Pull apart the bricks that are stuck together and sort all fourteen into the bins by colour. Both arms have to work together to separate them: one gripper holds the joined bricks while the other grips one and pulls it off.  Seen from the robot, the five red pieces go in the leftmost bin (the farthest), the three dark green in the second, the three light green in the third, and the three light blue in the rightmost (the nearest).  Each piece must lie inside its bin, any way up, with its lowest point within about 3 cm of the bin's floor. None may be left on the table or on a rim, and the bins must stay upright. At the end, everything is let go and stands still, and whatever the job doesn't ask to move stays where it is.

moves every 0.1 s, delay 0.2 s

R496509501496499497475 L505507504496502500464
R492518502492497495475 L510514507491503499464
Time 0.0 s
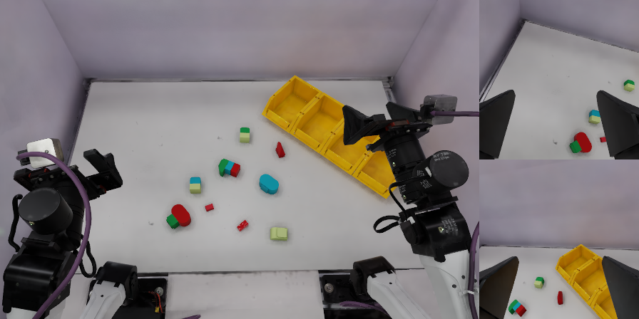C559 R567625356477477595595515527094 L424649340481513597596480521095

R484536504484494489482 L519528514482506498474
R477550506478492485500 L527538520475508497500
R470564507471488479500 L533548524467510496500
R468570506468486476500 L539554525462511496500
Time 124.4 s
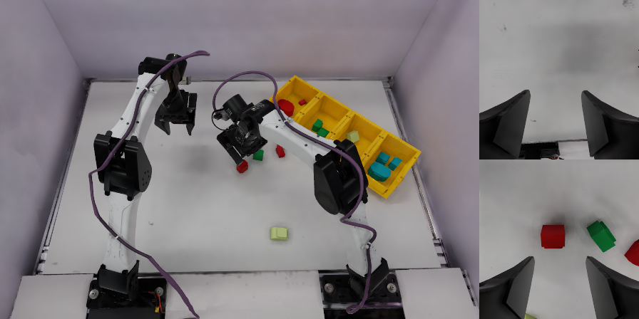C559 R507716385474593528574501567058 L458709396504598519600496499060

R496506490496499501500 L501497501
R496506490496499501500 L501497501
R496506490496499501500 L500497501
R496506490496499501500 L500497501
R497506491497500501500 L501497501
R498506492497500501500 L501497501
R499505494 L500497501
R498501497 L500497501
R498500498 L501497501
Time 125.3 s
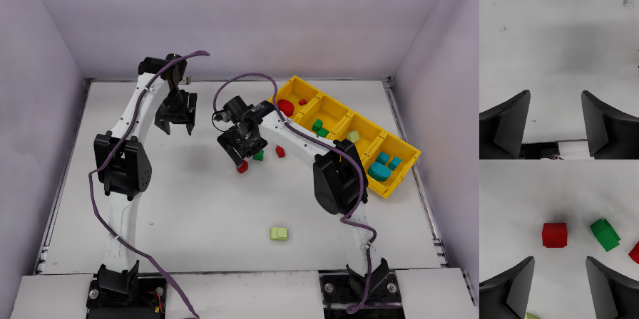C559 R507718384475593526575502566058 L458709396504598519600496499060

R498500498 L500497501
R498500498 L500497501
R498500498 L500497501
R498500498 L501497501
L501497501
L500497501
L500497501
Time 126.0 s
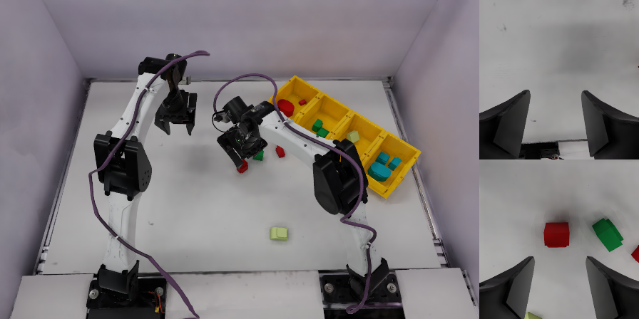C559 R507718383474593525575503566058 L458709396504598519600496499060

L501497501
L501497501
L500497501
L500497501
L500497501
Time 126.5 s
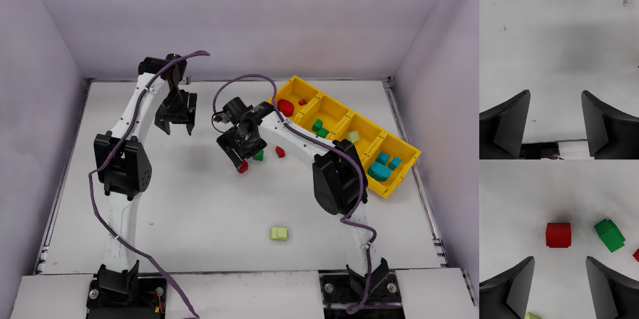C559 R506718383474593525575503567058 L458709396504598519600496499060

R498506503 L501497501
R495514505502499500500 L500497501
R493522505 L500497501
R494529505 L500497501
R495530504 L501497501
R496529505500500499500 L500497501
R497523504 L500498501
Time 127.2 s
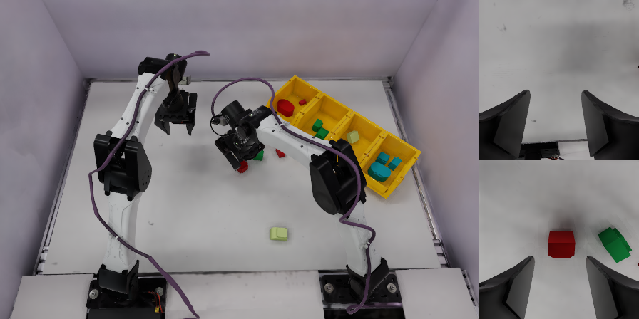C559 R505724383473593526574503567058 L458709396504598519600496499060

R498518504499501499500 L500498501
R499513502499501499460 L500498501
R500509502499501499460 L501498501
R500506502500500499460
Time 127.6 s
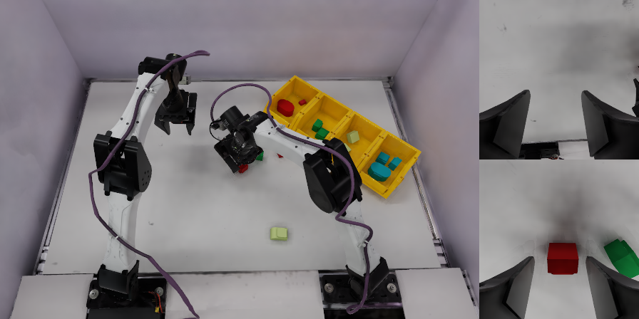C559 R504728384473593525574503567052 L458709396504598519600496499060

R499505502500500499469
R499505502500500499469
R499504502500500500469
R502493500
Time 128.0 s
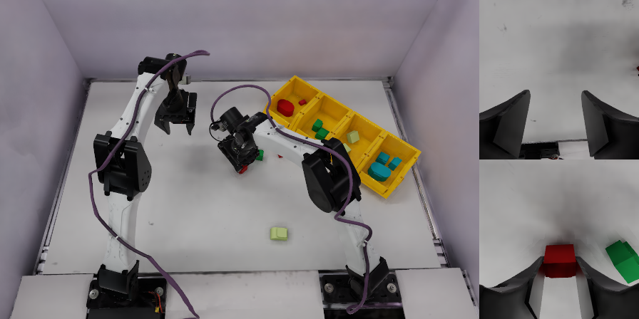C559 R504729384473593525574503567032 L458709396504598519600496499060

R504482498
R511468504501500499490
R519455509503500498490
R532446527509500496490
R544443546516500495490
R559448563521501491490
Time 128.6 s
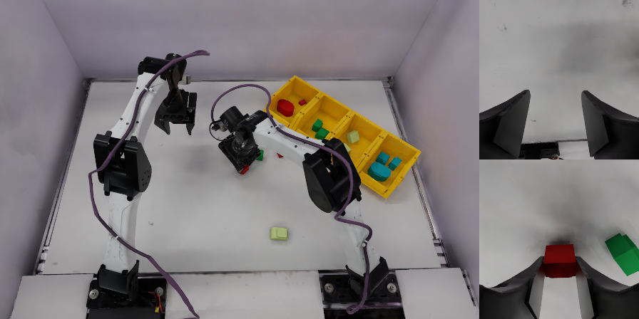C559 R505727383475594523574503567032 L458709396504598519600496499060

R567456572525501486490
R568461575526501482490
R566461577527501480490
R564459581527501479490
